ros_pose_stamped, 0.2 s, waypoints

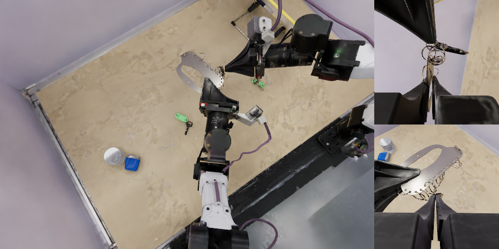R 349 -11 239, 59 76 -28, 79 -62 -3, 2. L 347 52 220, 74 -67 4, -9 -16 -98, 5. Camera 159 252 809, 20 -14 -97, -55 -83 0
right_pose: {position: {x: 0.3493, y: -0.0113, z: 0.2386}, orientation: {x: -0.723, y: -0.340, z: -0.535, w: 0.275}}
right_gripper: {position: 0.0019}
left_pose: {position: {x: 0.3472, y: 0.0520, z: 0.2202}, orientation: {x: -0.335, y: 0.607, z: -0.683, w: 0.231}}
left_gripper: {position: 0.0046}

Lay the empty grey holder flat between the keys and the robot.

right_pose: {position: {x: 0.3544, y: -0.0144, z: 0.2414}, orientation: {x: -0.714, y: -0.324, z: -0.552, w: 0.282}}
right_gripper: {position: 0.0000}
left_gripper: {position: 0.0000}
